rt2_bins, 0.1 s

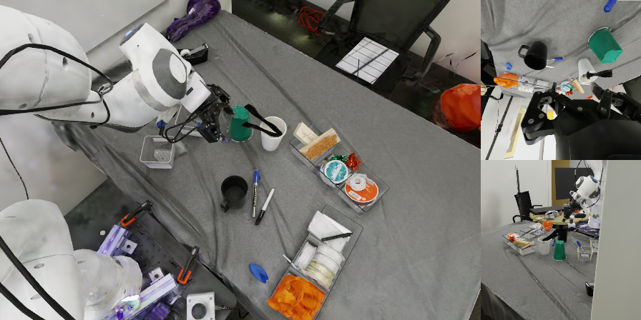R 499 12 231, 26 -47 -84, 89 46 2, 84. Camera 182 -291 894, 35 29 -89, 64 -77 0

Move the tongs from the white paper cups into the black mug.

0 135 133 125 121 125 130 0
